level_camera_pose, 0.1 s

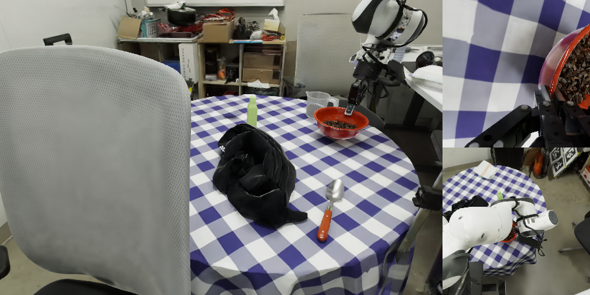R 428 367 819, -35 87 -34, -59 -49 -64, 7. Camera 439, -1 52 85, 100 1 0
R607592455465587466441451436007

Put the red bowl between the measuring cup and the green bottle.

R606585452465586464440450438001
